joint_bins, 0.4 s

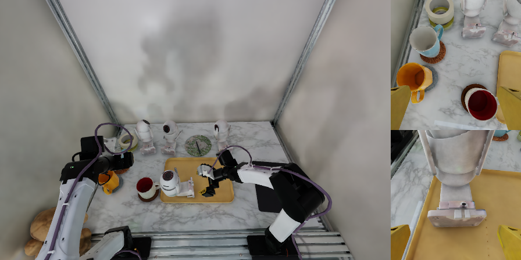R joints 32 96 47 -3 -49 -49, 245 -5 94, -5 85 -52, 99 9 5, 93. L joints 10 59 66 -56 0 1, 277 346 255, 64 9 -76, 14 -99 1, 92. Camera -116 -2 841, 69 1 -72, -1 -100 -2

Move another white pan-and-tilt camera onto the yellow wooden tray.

108 106 107 151 152 166 255 128 129 128 128 128 128 255
